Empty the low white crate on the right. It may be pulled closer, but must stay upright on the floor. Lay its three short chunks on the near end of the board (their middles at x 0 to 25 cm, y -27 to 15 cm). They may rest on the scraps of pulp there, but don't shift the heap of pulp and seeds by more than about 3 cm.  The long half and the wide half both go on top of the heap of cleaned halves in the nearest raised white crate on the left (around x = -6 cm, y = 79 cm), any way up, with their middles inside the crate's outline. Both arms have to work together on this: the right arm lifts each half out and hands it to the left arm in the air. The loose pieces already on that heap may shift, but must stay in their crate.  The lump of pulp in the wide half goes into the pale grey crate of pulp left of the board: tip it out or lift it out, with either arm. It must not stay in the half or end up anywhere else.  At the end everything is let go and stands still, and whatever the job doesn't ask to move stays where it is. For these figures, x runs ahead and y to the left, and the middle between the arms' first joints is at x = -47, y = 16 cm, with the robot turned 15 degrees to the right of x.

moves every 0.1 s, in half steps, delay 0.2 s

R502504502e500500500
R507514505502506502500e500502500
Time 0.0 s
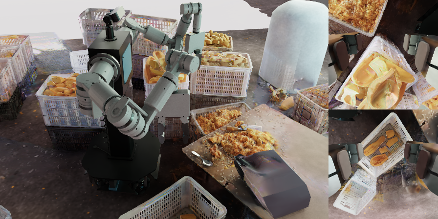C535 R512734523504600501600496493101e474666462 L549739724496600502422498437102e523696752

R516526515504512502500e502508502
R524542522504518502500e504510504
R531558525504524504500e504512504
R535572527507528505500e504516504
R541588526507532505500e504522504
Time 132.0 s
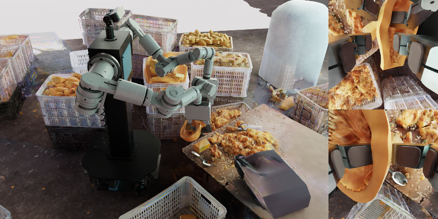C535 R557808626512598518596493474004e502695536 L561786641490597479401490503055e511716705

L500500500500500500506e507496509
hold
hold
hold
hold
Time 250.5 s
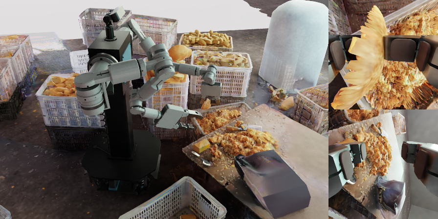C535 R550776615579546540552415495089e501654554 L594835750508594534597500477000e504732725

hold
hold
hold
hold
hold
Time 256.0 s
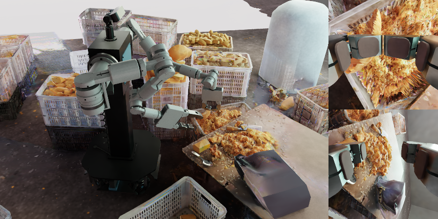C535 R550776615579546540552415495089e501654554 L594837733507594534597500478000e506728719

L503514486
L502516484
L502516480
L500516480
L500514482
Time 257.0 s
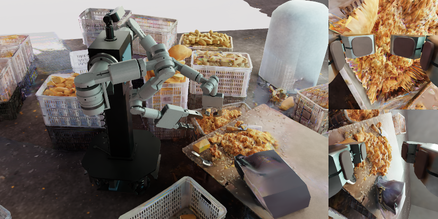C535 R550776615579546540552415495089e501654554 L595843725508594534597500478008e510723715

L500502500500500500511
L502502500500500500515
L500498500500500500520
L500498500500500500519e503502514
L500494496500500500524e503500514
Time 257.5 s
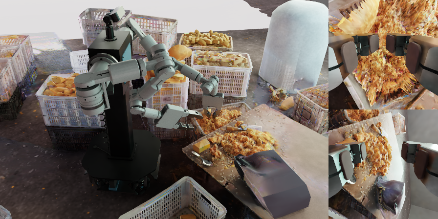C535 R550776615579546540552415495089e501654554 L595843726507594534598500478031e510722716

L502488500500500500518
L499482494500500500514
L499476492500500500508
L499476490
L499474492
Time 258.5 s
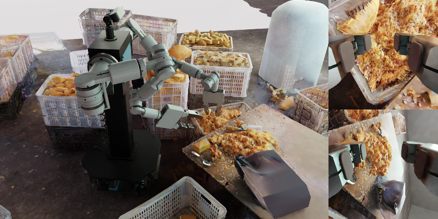C535 R550776615579546540552415495089e501654554 L594832721508594534597500478063e511722719

L499476492
L499474492500500500506
L499474490
L499474490
L499476490e505496512
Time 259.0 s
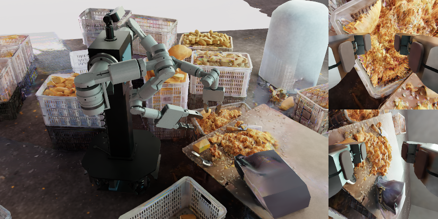C535 R550776615579546540552415495089e501654554 L594826720507594534598500478061e511722719

L499476490e507494513
L499474494
L500484496
L500496498
hold
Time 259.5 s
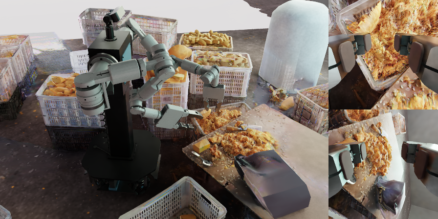C535 R550776615579546540552415495089e501654554 L593820717507594534597500478058e513721720

hold
hold
hold
hold
hold
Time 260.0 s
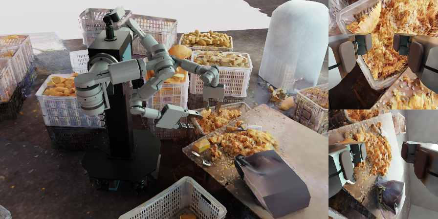C535 R550776615579546540552415495089e501654554 L593820717507594534597500478059e513721720

hold
hold
hold
hold
hold
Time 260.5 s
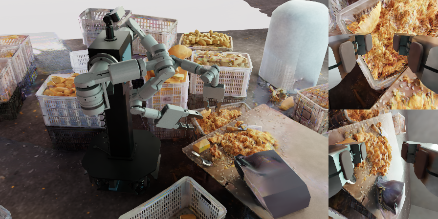C535 R550776615579546540552415495089e501654554 L593820717508594534598500478063e513721720

hold
hold
L500500500500500500505
hold
hold
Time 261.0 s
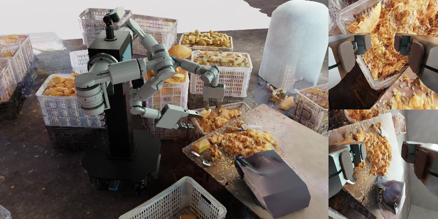C535 R550776615579546540552415495089e501654554 L593820717508594534598500478063e513721720

hold
L500500500500500500506
hold
hold
hold
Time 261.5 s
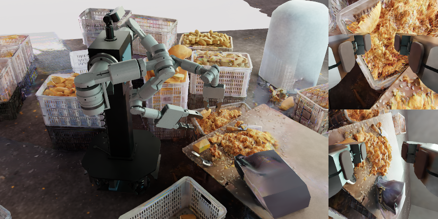C535 R550776615579546540552415495089e501654554 L593820717508594534598500478060e513721720

L500500502500500500505
hold
hold
hold
hold
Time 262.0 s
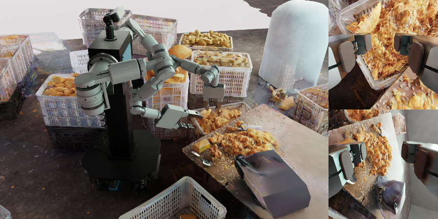C535 R550776615579546540552415495089e501654554 L593820717508594534598500478057e513721720

hold
hold
hold
hold
hold
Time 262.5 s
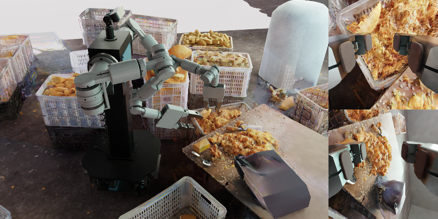C535 R550776615579546540552415495089e501654554 L593820717508594534598500478058e513721720

hold
hold
hold
L500500498500500500505
hold
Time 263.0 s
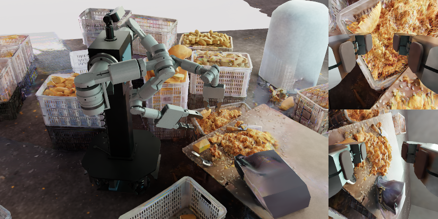C535 R550776615579546540552415495089e501654554 L593820717508594534598500478061e513721720

hold
hold
hold
hold
hold
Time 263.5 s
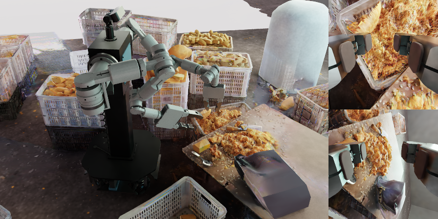C535 R550776615579546540552415495089e501654554 L593820717508594534598500478064e513721720

hold
hold
hold
hold
hold
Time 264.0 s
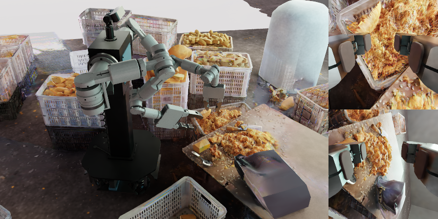C535 R550776615579546540552415495089e501654554 L593820717508594534598500478063e513721720

hold
L500500502500500500505
hold
hold
hold
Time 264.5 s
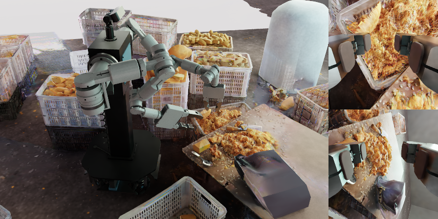C535 R550776615579546540552415495089e501654554 L593820717508594534598500478061e513721720

L500502500500500500505
hold
hold
hold
hold
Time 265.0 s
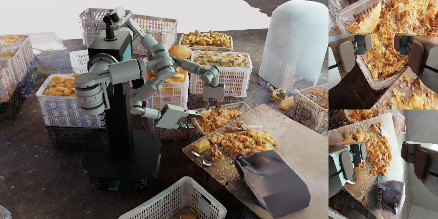C535 R550776615579546540552415495089e501654554 L593820717508594534598500478058e513721720

hold
hold
hold
hold
hold
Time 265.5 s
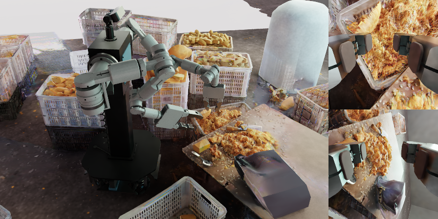C535 R550776615579546540552415495089e501654554 L593820717508594534598500478061e513721720

hold
hold
hold
hold
hold
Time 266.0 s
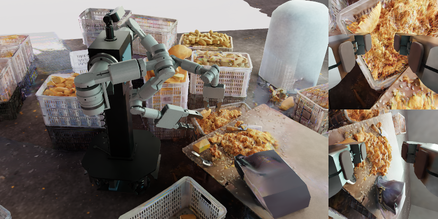C535 R550776615579546540552415495089e501654554 L593820717508594534598500478064e513721720

hold
hold
hold
hold
hold
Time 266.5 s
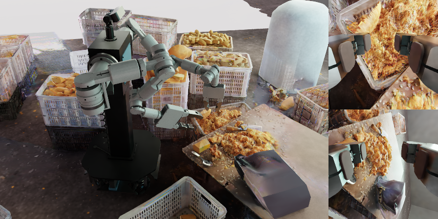C535 R550776615579546540552415495089e501654554 L593820717508594534598500478063e513721720

hold
hold
hold
hold
hold
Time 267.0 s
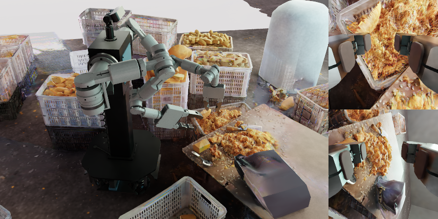C535 R550776615579546540552415495089e501654554 L593820717508594534598500478061e513721720

hold
hold
hold
hold
hold
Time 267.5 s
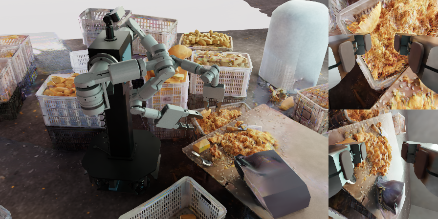C535 R550776615579546540552415495089e501654554 L593820717508594534598500478058e513721720

hold
hold
hold
hold
hold
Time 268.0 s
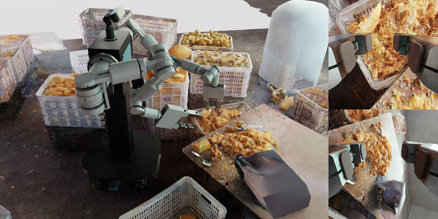C535 R550776615579546540552415495089e501654554 L593820717508594534598500478059e513721720

hold
hold
hold
hold
hold
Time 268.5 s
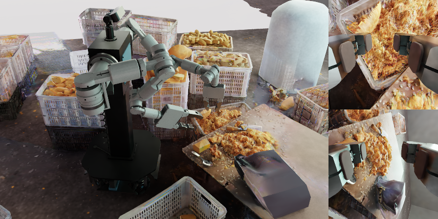C535 R550776615579546540552415495089e501654554 L593820717508594534598500478063e513721720

hold
hold
R503506490500504502500e503502494 L500500500500500500505
R516524462497512506500e509514469
R531550427493524513500e518528436
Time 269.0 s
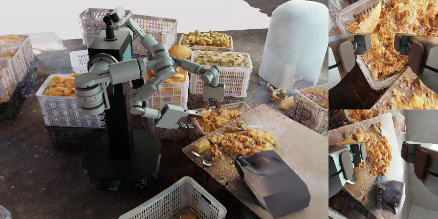C535 R550776615579546539552415495089e502655550 L593820717508594534598500478063e513721720

R537576392492534519500e521544409
R530602358491544527500e519558384 L500500500500500500505
R514620336489548535500e509568364
R491630326492550543500e495574348
R470632324499552548500e476576342
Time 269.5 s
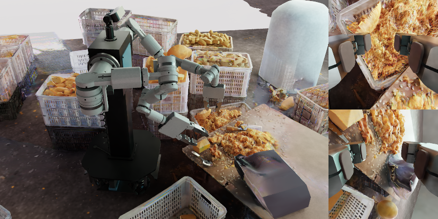C535 R556798585575565509566426485089e504666527 L593820717508594534598500478061e513721720

R455624336505550548500e458572345
R446612339511548545500e443568349 L500500498500500500505
R447594355514544539500e430558362
R454576362516542535500e423550377
R466558377517538526500e423536395
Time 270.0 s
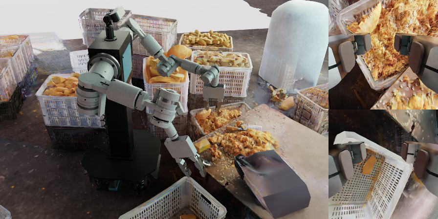C535 R545829543539591487578460451089e494682490 L593820717507594534598500478058e513721720

R479540394516532517500e431524416
R486524417511524511500e446514441
R493512448507514505500e467508467
R498504480e487504487
R499502494 L500500500500500500505
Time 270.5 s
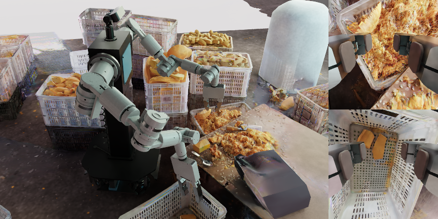C535 R540839518522597491567478429089e479689470 L593820717507594534598500478058e513721720

hold
hold
hold
L500500500500500500505
hold
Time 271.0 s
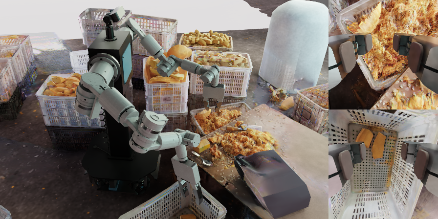C535 R540839518522597491567478429089e478690469 L593820717507594534598500478061e513721720

hold
hold
hold
hold
hold
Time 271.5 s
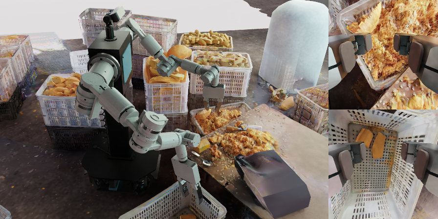C535 R540839518522597491567478429089e478690469 L593820717507594534598500478063e513721720

hold
hold
L500498500500500500506
hold
hold
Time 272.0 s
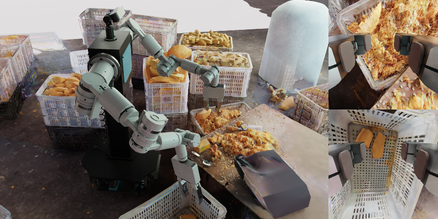C535 R540839518522597491567478429089e478690469 L593820717507594534598500478063e513721720

hold
hold
hold
hold
hold
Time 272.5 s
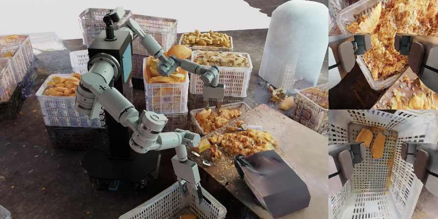C535 R540839518522597491567478429089e478690469 L593820717507594534598500478061e513721720

L500500500500500500505
hold
R499508508502500502500e500506502
R497530528508500503500e494526505
R495558553519500504500e486550503
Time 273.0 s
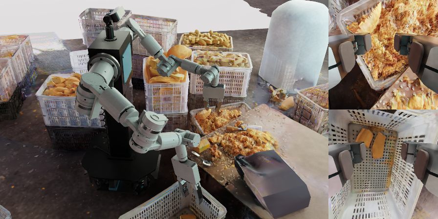C535 R540840520521597492568480429089e477692469 L593820717507594534598500478057e513721720

R494580563527502505500e474568505
R498596560529506505500e464584506
R502606542528510501500e455592509
R505610512524512496500e444590508
R503618470518518494500e437588508
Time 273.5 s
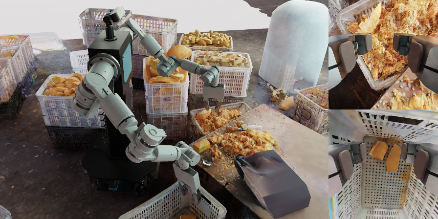C535 R541860536519597515567498426089e470708470 L593820717507594534598500478060e513721720

R497614434509520493500e435578511
R480612403503520494500e433570509
R469598393497518494500e438554506
R466576401494516497500e452538505 L500500500500500500505
R474546438496510498500e470522503
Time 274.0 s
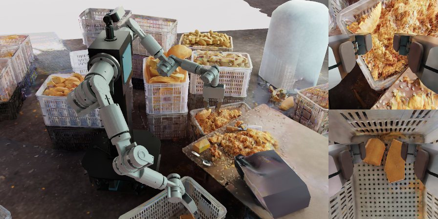C535 R541888518529594518554499416089e456727473 L593820717507594534598500478063e513721720

R487518475e488508501
R498504496
hold
hold
hold
